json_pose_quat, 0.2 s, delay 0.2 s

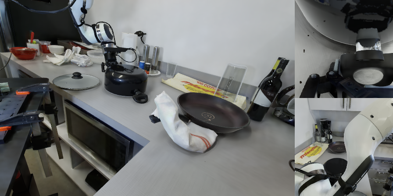R 533 388 17, 10 -56 -82, -99 -17 0, 85. Camera 301 -519 342, 43 79 -43, 90 -42 13
{"arm": {"position": [0.533, 0.388, 0.017], "rotation": [0.193, 0.729, -0.615, 0.230], "gripper": 0.085}}

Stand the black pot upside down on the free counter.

{"arm": {"position": [0.531, 0.390, 0.012], "rotation": [0.191, 0.730, -0.616, 0.225], "gripper": 0.044}}
